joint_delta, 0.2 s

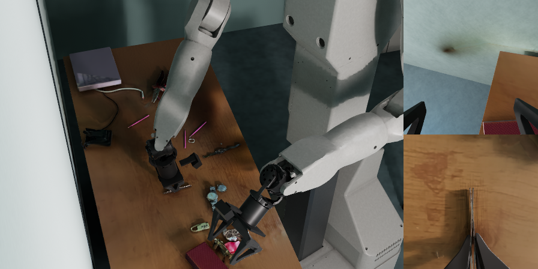R joints -28 -21 63 49 67 43 49, 466 -150 14, -19 5 -98, 25 97 0, 5. L joints -6 8 -1 -97 0 40 0, 591 269 282, 77 5 -63, -3 -99 -12, 89. Torso joints -38. Base. Camera 1138 969 1544, -40 -58 -70, -82 57 0

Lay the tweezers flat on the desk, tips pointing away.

R500500500500499500498539 B500500500
